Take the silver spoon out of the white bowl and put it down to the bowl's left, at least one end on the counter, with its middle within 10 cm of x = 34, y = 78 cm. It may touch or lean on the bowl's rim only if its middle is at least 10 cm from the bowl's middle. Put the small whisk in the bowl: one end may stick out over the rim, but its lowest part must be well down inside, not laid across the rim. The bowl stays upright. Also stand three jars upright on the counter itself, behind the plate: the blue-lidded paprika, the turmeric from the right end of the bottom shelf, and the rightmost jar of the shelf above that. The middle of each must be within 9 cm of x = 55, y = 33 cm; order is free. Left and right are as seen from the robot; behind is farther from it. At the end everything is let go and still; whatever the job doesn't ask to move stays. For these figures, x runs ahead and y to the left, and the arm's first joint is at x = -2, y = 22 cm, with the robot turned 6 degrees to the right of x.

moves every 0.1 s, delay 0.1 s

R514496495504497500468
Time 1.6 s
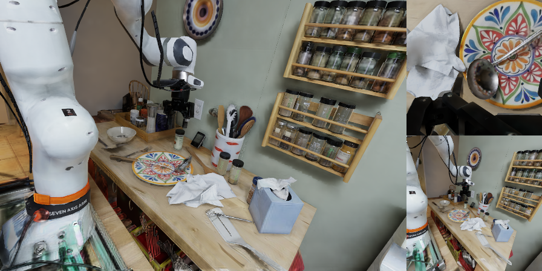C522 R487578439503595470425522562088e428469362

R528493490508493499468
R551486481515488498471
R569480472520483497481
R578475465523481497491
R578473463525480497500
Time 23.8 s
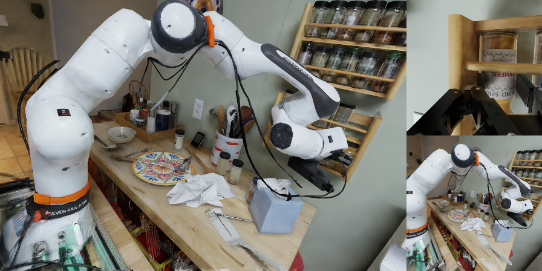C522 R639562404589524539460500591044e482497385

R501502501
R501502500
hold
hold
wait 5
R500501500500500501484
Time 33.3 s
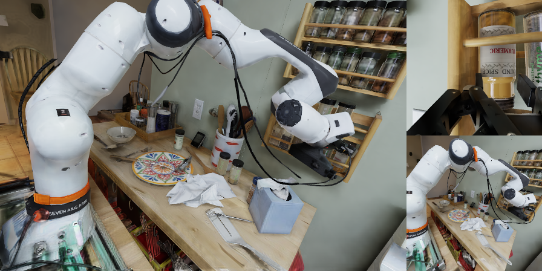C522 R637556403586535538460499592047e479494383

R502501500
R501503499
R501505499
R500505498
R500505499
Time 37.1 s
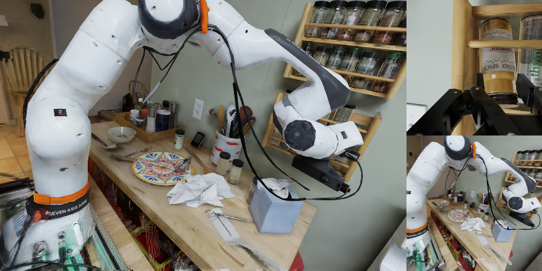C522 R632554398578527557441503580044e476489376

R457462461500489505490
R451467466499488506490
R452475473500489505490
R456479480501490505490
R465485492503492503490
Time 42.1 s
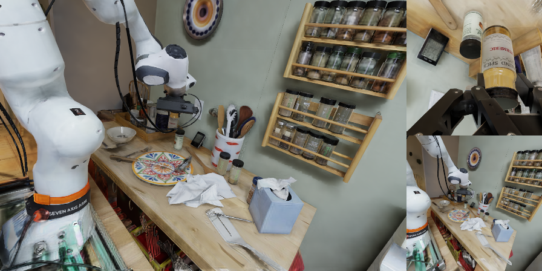C522 R478578476500581559400504495043e424469356

R498551518498505501490
R503554513500504501490
R505555510
R507549508
R508544507
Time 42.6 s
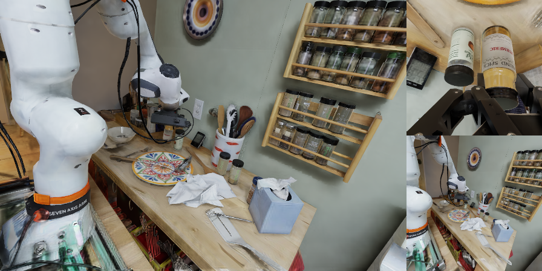C522 R475597479500582557400501497043e432471371

R509533507
R508524506500502498490
R508518505500502498490
R507515504500502498490
R506510503500503498490
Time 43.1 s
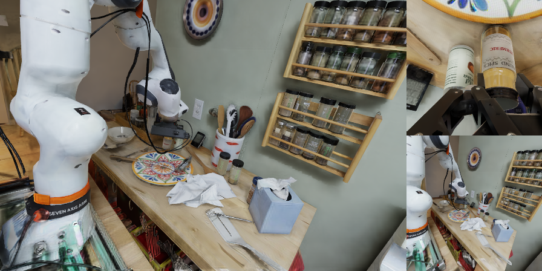C522 R476607480499582557400501497043e438474380

R506506502500503498490
R506506499499503498490
R505506498499503498490
R505506497498503498490
R504506497498503498490
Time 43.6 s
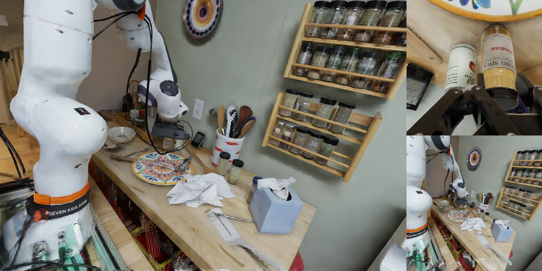C522 R476607481500581559400502497043e438475381

R504506497
R503506497
R503506497
R503506497
R502506497
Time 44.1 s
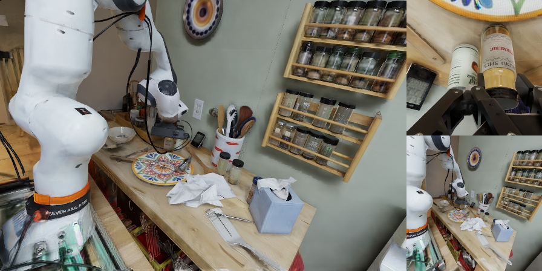C522 R477607481502581558400503499043e438475382

R501506496
R500506496
R500506496
R500506496
R500506496
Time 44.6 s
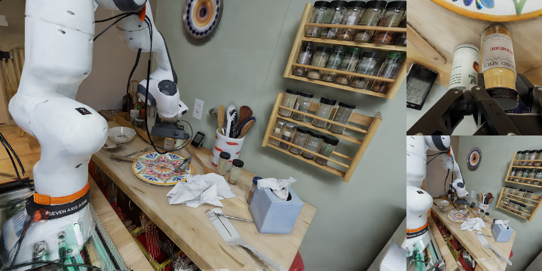C522 R477607481503581558400504499043e439475383

R500506496499500501516
R500506496499500501516
R500506496499500501516
R499502499500499500508
R497483494
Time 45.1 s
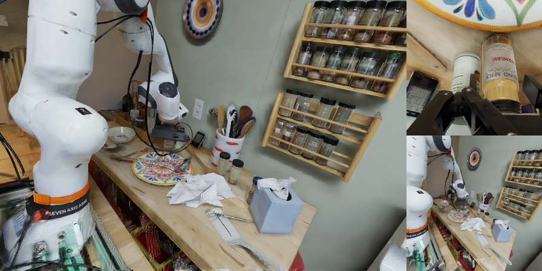C522 R478611479502583556400503500059e439475382

R497465489
R497447476
R495433462
R502425449504502501500
R507422440505503503500
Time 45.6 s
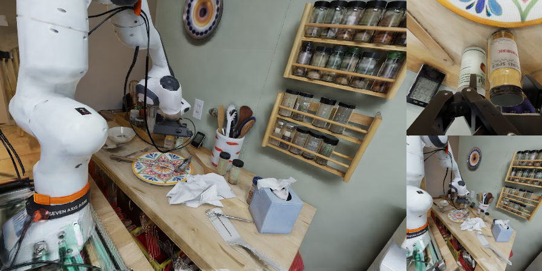C522 R481599475505583556400507499059e434472373

R523428433508505503500
R537435429509507504500
R546442429510508503500
R549446433509507504500
R549448437509507503500
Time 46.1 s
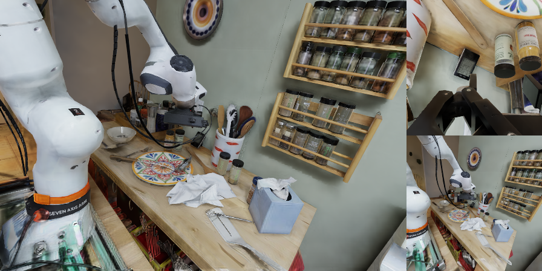C522 R501576454512576564401507510059e422470348

R548449441509507503500
R549450444509507503500
R551449447510506503500
R555448450510505502500
R558449452509505501500
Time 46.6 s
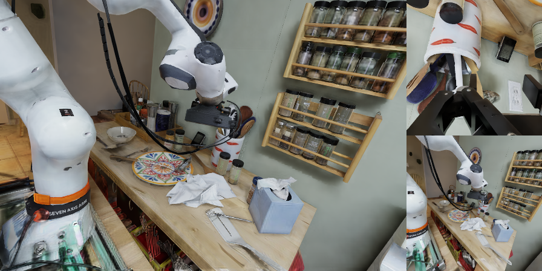C522 R526558433520567571403504523059e417471339

R561452455508504501500
R564455458507503501500
R569460462506502502500
R574464465505501502500
R579468469504500502500
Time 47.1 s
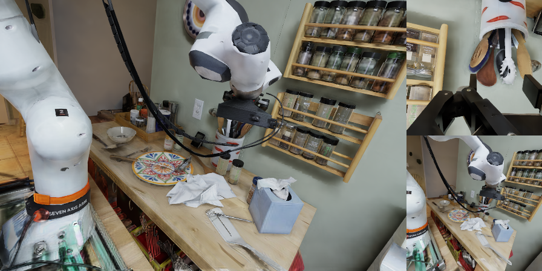C522 R552540415529557577406503533059e423471341

R583469472504499502500
R587471478505499502500
R591473482505498501500
R594476486504497501500
R596479489503496501500
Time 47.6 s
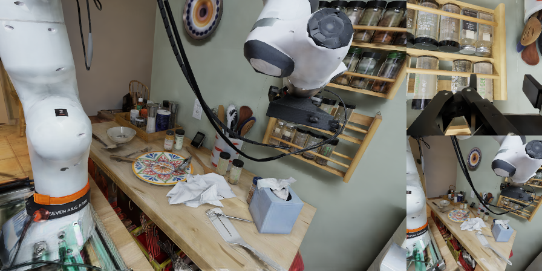C522 R583528403532551580407502537059e445472352

R592482491503496502500
R588485492502496502500
R576488493501496502500
R566489494501496503500
R550489496502497505500
